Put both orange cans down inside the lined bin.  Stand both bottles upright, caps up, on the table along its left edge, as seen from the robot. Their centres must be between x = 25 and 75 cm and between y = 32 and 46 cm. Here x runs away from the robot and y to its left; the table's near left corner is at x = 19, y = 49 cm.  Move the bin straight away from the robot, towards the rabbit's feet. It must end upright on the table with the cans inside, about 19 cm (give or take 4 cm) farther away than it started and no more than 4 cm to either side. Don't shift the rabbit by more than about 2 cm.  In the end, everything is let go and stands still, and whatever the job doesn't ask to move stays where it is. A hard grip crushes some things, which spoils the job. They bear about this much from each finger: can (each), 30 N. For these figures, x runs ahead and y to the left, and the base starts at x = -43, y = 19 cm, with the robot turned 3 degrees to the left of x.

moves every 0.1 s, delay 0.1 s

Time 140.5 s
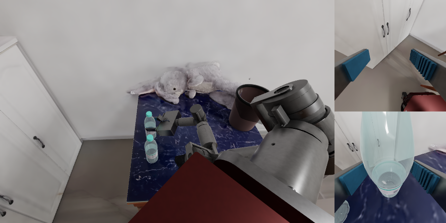C546 R477678397416544530534500594073e539629311 L347693251447567553570499571074e432633164 E454546

R525486491
R533481488
R538477486
R531478487
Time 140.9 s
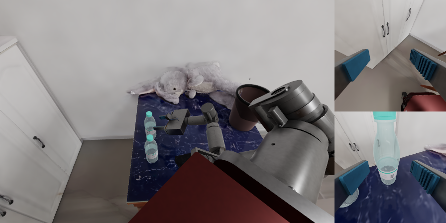C546 R490671393416544531534500594073e544631307 L347693251447567553570499571074e432633164 E454546

R524479490
R516484494e513502495
R509490497e510501497
R504495499
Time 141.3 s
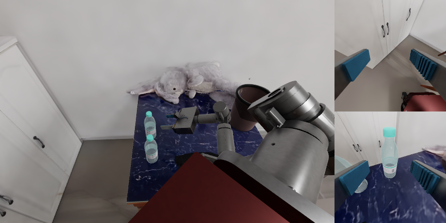C546 R498664389415544530534501594073e548632304 L347693251447567553570499571074e432633164 E454546

R501498500
hold
hold
hold
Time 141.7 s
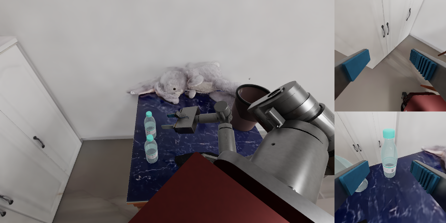C546 R499663389416544530534500594073e549632304 L347693251447567553570499571074e432633164 E454546

hold
hold
hold
hold
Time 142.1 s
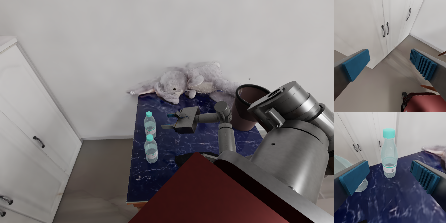C546 R499663389416544530534500594073e549632304 L347693251447567553570499571074e432633164 E454546

hold
hold
hold
hold
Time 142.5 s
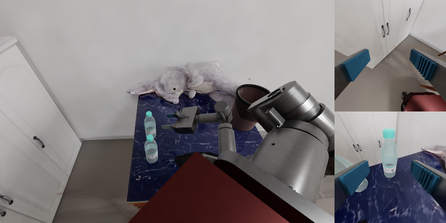C546 R499663389416544530534500594073e549632304 L347693251447567553570499571074e432633164 E454546

hold
hold
hold
hold
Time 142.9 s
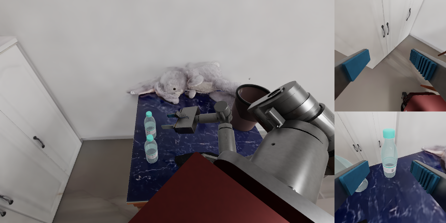C546 R499663389416544530534500594073e549632304 L347693251447567553570499571074e432633164 E454546

done
